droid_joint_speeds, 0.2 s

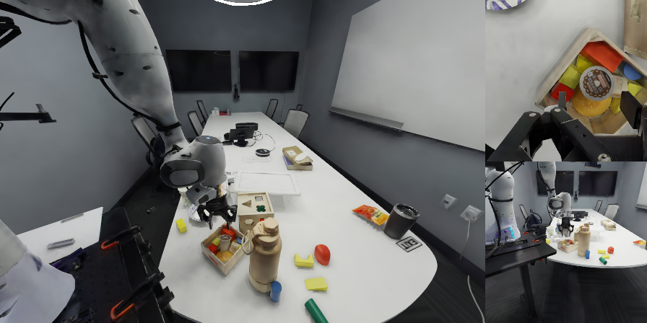R joints 7 28 -10 -144 25 172 110, 436 -60 118, 1 -1 -100, 69 -73 1, 62. Camera 221 -412 597, 62 64 -45, 72 -70 -1

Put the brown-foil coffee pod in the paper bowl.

[-0.02, 0.01, -0.03, 0.03, 0.01, 0.00, 0.02, 0.29]
